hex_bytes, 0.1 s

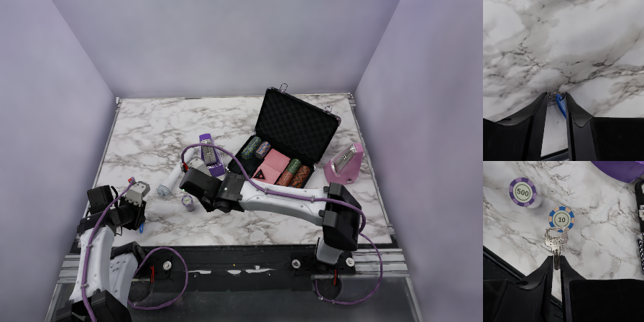R -119 761 302, -39 80 45, 75 0 66, 7. L -374 868 278, 19 84 51, 93 1 -37, 19. Camera 905, -1 86 50, 100 2 0

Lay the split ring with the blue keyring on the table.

7F37F581F7FB806801FFF7FE7F8801800800800EEF
